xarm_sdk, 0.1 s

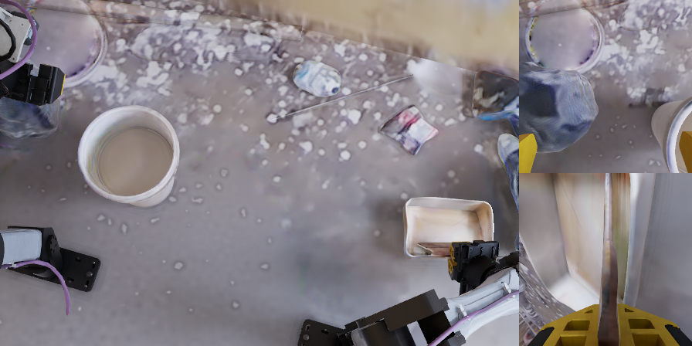R 217 -447 101, 39 34 -85, -86 -20 -47, 6. L 274 356 310, 48 0 -88, -1 -100 -1, 93. Camera -69 -148 1303, 27 8 -96, 27 -96 0
right.set_servo_cartesian([216.5, -447.4, 101.5, -151.0, 12.5, -70.1])
right.set_gripper_position(58)
left.set_servo_cartesian([274.0, 356.3, 309.7, -179.6, -28.5, -0.9])
left.set_gripper_position(850)

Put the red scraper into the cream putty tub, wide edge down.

right.set_servo_cartesian([216.0, -449.4, 83.4, -153.1, 12.7, -70.0])
right.set_gripper_position(0)
left.set_servo_cartesian([274.0, 356.3, 309.8, -179.6, -28.5, -0.9])
